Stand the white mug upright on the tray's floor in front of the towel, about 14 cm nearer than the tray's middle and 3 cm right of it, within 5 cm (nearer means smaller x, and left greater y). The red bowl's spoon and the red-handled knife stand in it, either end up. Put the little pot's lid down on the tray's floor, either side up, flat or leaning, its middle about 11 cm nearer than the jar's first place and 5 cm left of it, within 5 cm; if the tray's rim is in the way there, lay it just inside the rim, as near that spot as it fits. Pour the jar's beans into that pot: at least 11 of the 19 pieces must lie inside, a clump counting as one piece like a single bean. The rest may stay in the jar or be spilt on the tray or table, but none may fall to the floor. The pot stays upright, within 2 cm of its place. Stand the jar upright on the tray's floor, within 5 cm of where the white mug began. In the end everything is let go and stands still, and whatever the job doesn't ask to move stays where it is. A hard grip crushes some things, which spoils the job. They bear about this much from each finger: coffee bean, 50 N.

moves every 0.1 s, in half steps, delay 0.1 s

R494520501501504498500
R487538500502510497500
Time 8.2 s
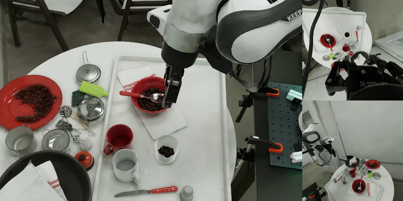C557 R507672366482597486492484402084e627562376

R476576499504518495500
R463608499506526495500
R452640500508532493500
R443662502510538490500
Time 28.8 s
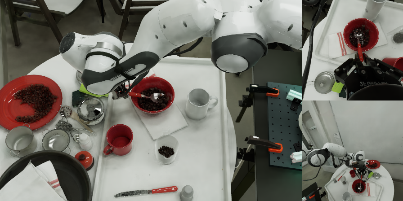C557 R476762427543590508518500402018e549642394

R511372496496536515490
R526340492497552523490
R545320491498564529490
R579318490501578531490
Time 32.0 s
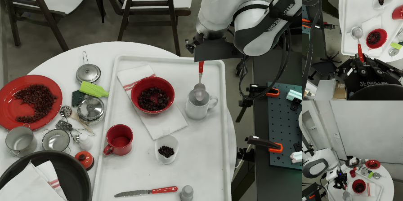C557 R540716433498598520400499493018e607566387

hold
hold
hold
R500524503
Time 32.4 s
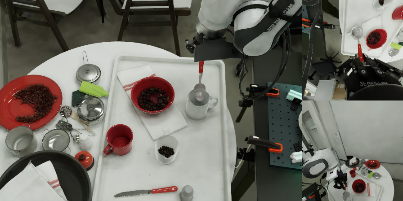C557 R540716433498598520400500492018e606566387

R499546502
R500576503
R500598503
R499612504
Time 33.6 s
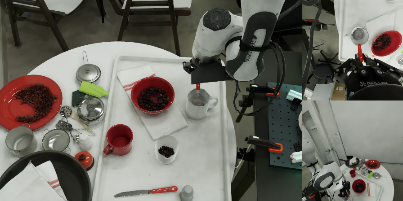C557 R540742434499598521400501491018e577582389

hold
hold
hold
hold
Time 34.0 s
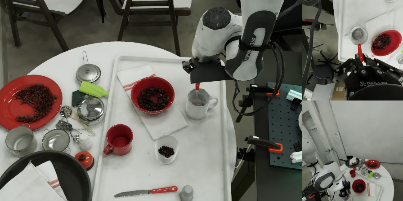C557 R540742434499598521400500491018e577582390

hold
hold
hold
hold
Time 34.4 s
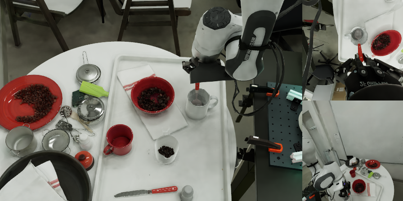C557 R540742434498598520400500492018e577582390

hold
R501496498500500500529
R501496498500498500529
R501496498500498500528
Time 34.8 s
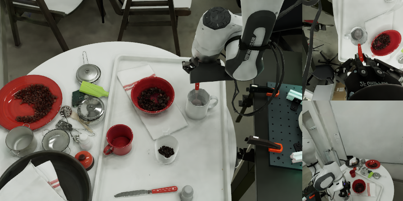C557 R540742434498598520400500492022e577582390

R503496500501498498520
R503480492498494499512
R503464487497488498500
R491444455490470497500
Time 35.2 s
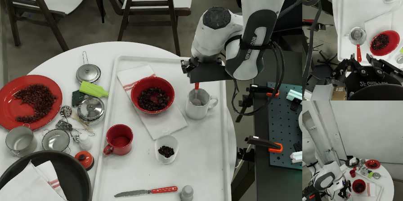C557 R539741433497598520400499491046e578581390

R485430428484452495500
R469444390479438491500
R458460369479430488500
R450494355478428486500
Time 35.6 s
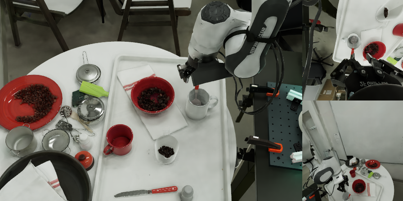C557 R534734422495599512405499469046e587576392

R443522345479430484500
R436542347481432482488
R430554349479432481488
R426564351480434480490
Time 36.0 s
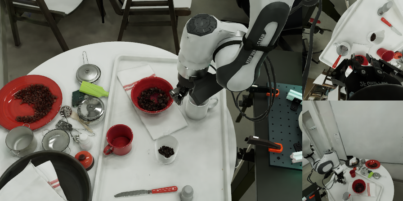C557 R525733399498600502422500438040e588575392

R421570350480434477500
R420572349481434475500
R417574342482434474500
R418576338485434473500
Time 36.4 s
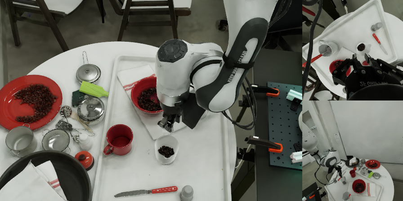C557 R515739378507600496446501416034e577582391

R418578335486434472500
R424594343489430471500
R430608349490426470500
R449626382495432471500
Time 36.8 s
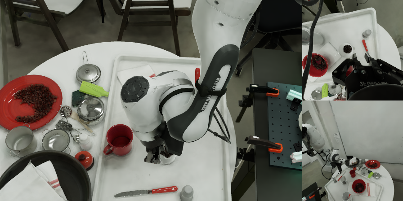C557 R504746356520598497477501403034e565595386

R465638407496440472500
R483628444497454478500
R493610469498466483500
R497578488499480489500
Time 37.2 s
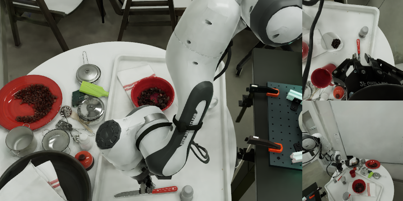C557 R500760343530595502505501400034e554611380

R499548494499488492500
R502528494501492493500
R503518492501492493500
R507516491501494493500
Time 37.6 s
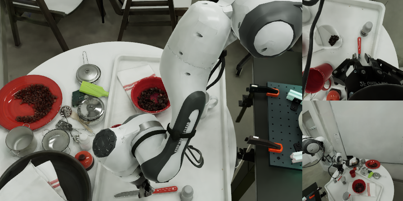C557 R498766343532595503509500400034e551618379

R509518489501494493500
R509518489499496494500
R506516492
R504508495
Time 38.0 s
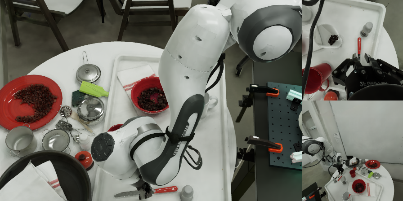C557 R499767342534594505512501401034e550620378

hold
hold
R500494500
R502494501
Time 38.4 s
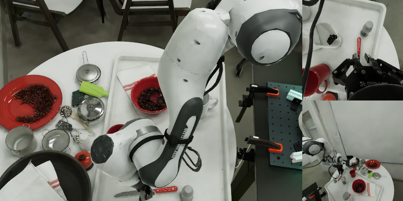C557 R499768341534594504512500401034e550621377

R503496500
R503496502
R503496502
R503496502
R503496502
R503496502
R507516501
R512538501
R514554501
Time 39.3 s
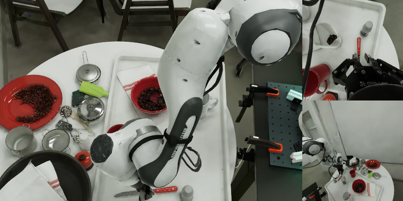C557 R499768342535594504512500401034e550621377

R514570495
R506570492
R500564490
R490548490498500506500
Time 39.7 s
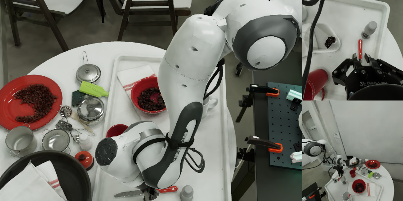C557 R503775343537593504512500401034e549624377

R485534491499500507500
R483524489499500507500
R485520491499500507500
R485518491
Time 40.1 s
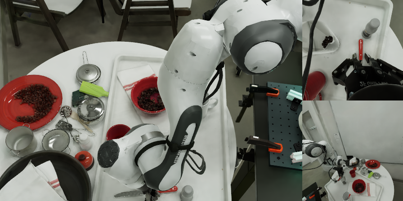C557 R504777343536593504512500401034e548627376

R486518492
R489518494
R492514497
R494510498
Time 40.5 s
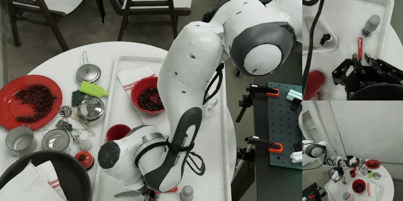C557 R502779341534594504512499401034e548627376

R497504500
hold
hold
hold
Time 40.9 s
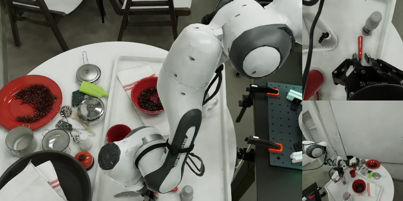C557 R502780341534594504512500401034e548629375

hold
R500498500501500498466
R500498500501500498466
R502498501501500498468
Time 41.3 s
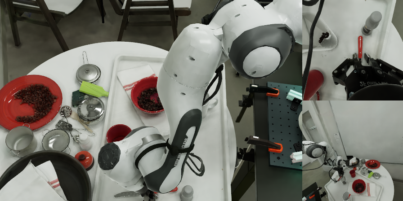C557 R501780341533594504512500401027e548629375

R504500501500500497477
R507500501500500497486
R507500501500500497487
R507500501500500497487
R507500501500500497487
R507500501
R507500501
R506500499
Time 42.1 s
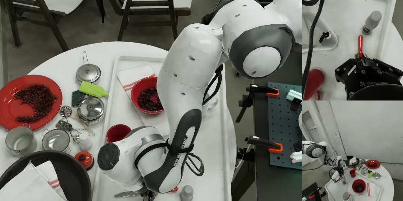C557 R501780341534594504512500401013e548628375

R503500500
R503478500
R501456498
R501410498
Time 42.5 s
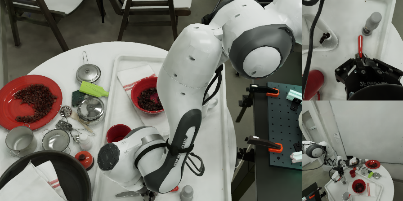C557 R502780342534594505512501401013e548628375

R498364499
R507322518497510510490
R519298540497520518490
R548324588500544536490
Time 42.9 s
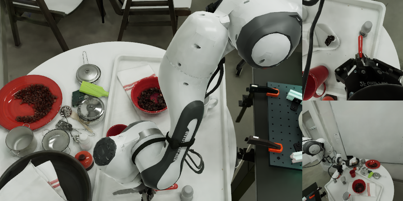C557 R500767341534594503510500401013e551618377

R571358624504564551490
R594396649509578560490
R610416661514584564490
R605426645519578560490
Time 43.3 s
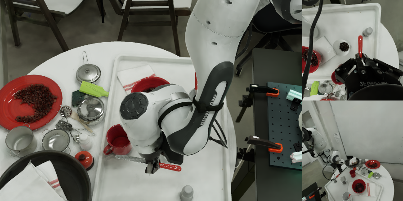C557 R505751357512599499480502402013e563596381

R582430599516560548490
R567434564514550541490
R543434543512544537490
R547434570520554543490
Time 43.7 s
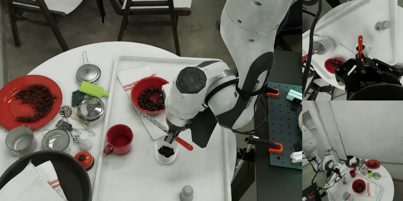C557 R517745377492599510450505414013e573585372

R558434595528566549490
R568434621538578552490e566538278
R577436643548588555490e568574262
R576434660561590552490e575606257
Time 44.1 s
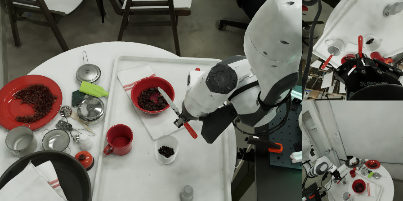C557 R526739390482594527426505433013e579585349

R569434665567586547490
R555444651567574537490
R548458641562566528490
R531482607548548520490
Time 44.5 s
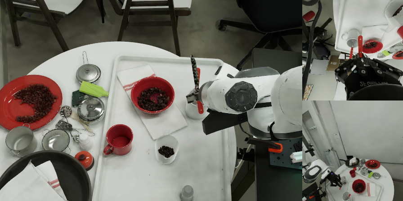C557 R538732411486578561404504474013e589599321

R516504578535532514490
R502510547521518509490
R499510524511510506490
R497506510503504502490
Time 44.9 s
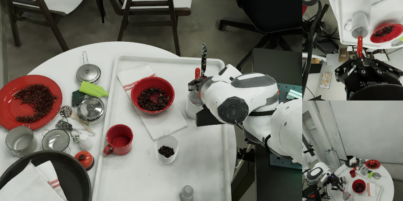C557 R542731423494565576400501491013e592614309

R500504503
R504504498
R504504498
R504504498
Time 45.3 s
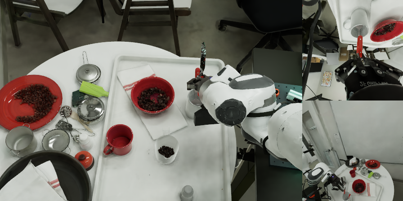C557 R541732424494563577400501491013e591617308

R504504498
R504504498
R502504497
R501502496
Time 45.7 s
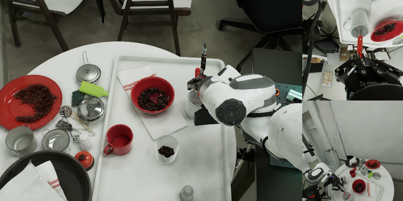C557 R541732424494563577400500492013e591617308

R499502494
R498500496
hold
hold
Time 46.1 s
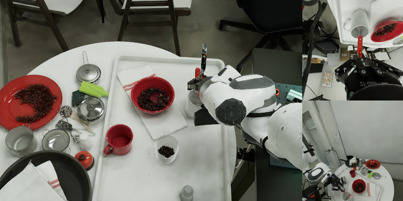C557 R542732423494564577400500492013e591617308

hold
hold
hold
hold
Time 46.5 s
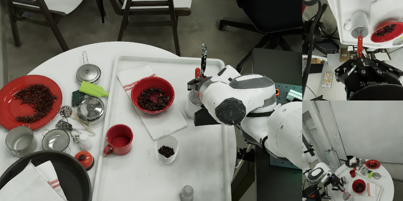C557 R542732423494565576400500492013e590616309

hold
R497518500
R498538499499500502490
R498566496
R497588498
R494598501
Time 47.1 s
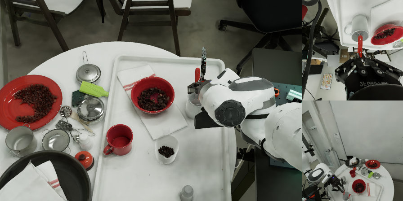C557 R542737421495567574400501492013e588618310

R494604505506500505490
R494592511508500503490
R496580512509500505490
R496554512508500503490
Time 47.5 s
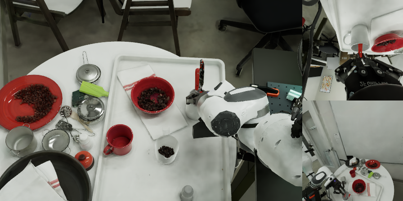C557 R542749420496568573400501493013e583625310

R496548515508498503490
R496550515508498503490
R496550515508498503490
R496550515508498503490
R496550515508498503490
R496550515508498503490
R496550515508498503490
R496550515508498503490
R496550515508498503490
R496550515508498503490
R496550515508498503490
R496550515508498503490
R500500500500500500490
hold
R500490500
R500490500
R502490501
